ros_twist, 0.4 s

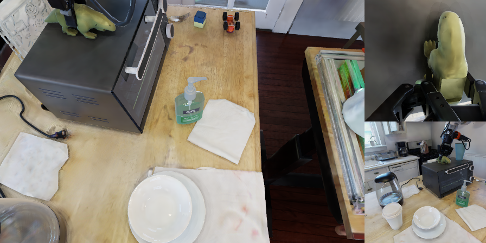R 753 -55 241, 10 24 -97, 14 96 26, 43. Camera 509 346 574, 2 -46 -89, -100 -7 1

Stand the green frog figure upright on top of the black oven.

twist: {linear: {x: 0.000, y: -0.001, z: -0.001}, angular: {x: 0.00, y: 0.01, z: 0.00}}
gripper: {position: 0.058}
